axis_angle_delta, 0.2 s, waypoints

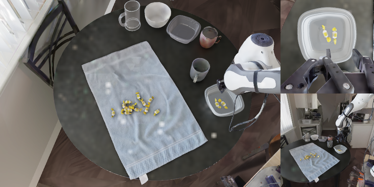R 475 -232 163, 0 0 -100, 46 89 0, 42. Camera 329 394 1116, 35 -29 -89, -64 -77 0

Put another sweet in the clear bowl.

position: -0.1 0.0 0.1; rotation: -0.44 0.37 -0.82 0.1; gripper: 4.2
